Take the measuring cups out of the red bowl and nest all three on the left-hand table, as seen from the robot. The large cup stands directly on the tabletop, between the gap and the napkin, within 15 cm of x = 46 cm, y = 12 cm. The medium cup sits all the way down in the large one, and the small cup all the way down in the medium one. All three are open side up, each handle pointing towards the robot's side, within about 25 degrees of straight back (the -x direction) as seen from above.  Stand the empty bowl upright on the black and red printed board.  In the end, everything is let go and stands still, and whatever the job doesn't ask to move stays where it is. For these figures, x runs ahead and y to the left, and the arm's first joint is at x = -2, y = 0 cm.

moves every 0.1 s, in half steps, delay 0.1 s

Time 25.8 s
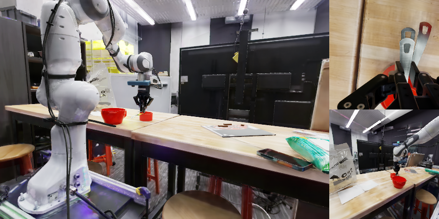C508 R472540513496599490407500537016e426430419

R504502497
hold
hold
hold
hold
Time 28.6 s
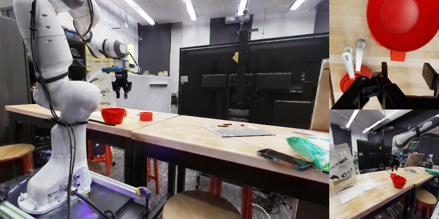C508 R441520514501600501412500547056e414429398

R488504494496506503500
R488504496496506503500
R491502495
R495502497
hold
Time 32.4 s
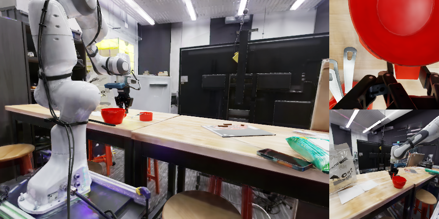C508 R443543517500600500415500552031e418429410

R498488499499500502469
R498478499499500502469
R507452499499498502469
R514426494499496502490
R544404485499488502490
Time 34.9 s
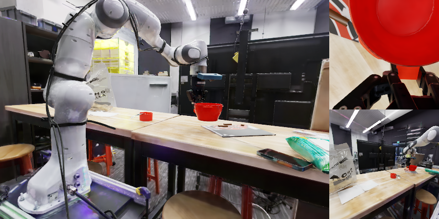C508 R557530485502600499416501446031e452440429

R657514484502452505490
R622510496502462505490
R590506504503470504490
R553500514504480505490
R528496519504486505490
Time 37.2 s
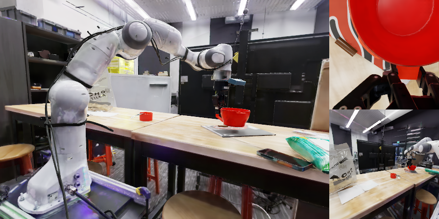C508 R580536482499600499431498428031e471456437

R500540500
R500526500
R500514500
R500506500
R498504499
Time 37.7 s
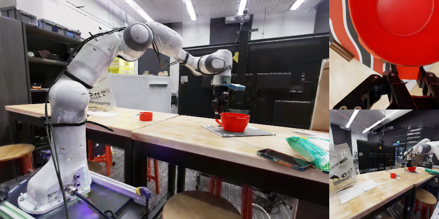C508 R580541482498600499431498428031e471457437

R498504499
R496504498
R494500499
R492496498
R492496498
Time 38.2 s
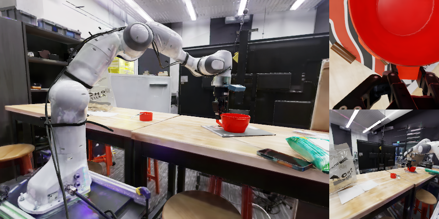C508 R580542482500600499431500428031e471457437

R494496499
R496496498
hold
hold
hold
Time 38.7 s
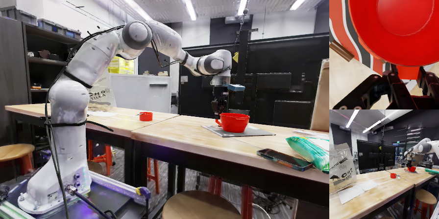C508 R579542482500600500431500428031e470455437

hold
hold
R502500501500500500540
R502500501500500500540
R502490501500500500540
R502478501500500500540
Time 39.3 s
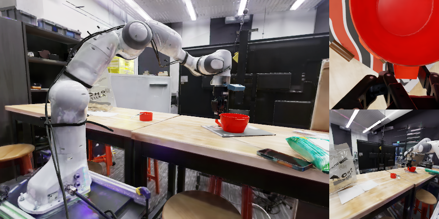C508 R579541482500600500431500428045e470455437

R504448497499500502539
R506422497499500502529
R507402490498500504519
R513394484496500503509
R514414482
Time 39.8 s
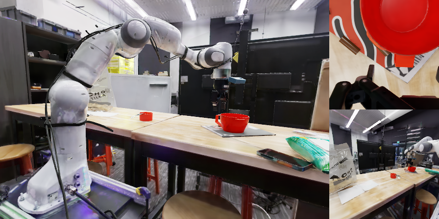C508 R580530483500600501431501428089e469454435

R514438482
R512470486
R508490488495500502500
R506502492495500502500
R505506494494500503500
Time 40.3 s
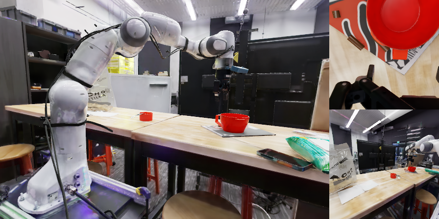C508 R581520481501600502431502428089e470454434

R505506494494500503500
R505506494494500503500
R510506494
R509506496
R508506497
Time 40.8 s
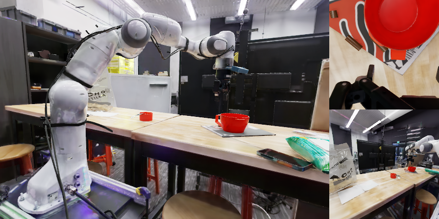C508 R581520480499600500431500428089e471455435

R504502500
hold
hold
hold
hold
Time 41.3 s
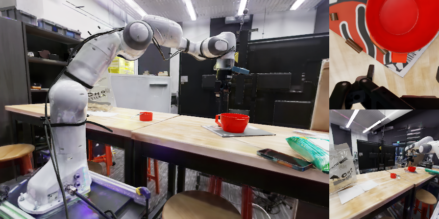C508 R582520480499600499431499427089e472456435

hold
hold
hold
hold
hold
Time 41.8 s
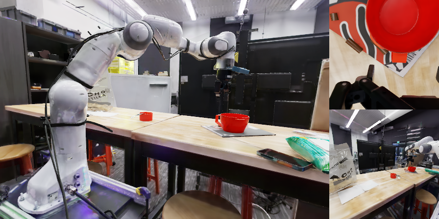C508 R582520480499600499431499427089e472456435

hold
hold
hold
hold
hold
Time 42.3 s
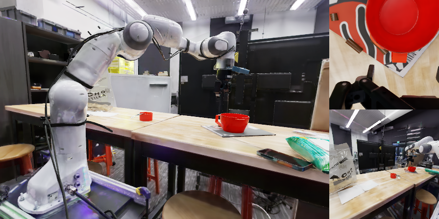C508 R582520480499600499431499428089e472456435

hold
hold
hold
hold
hold
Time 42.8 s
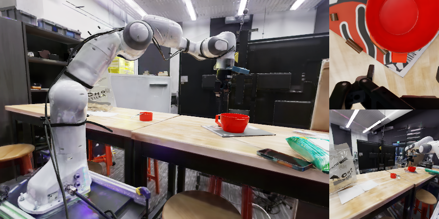C508 R582520480499600499431499428089e472456435

done
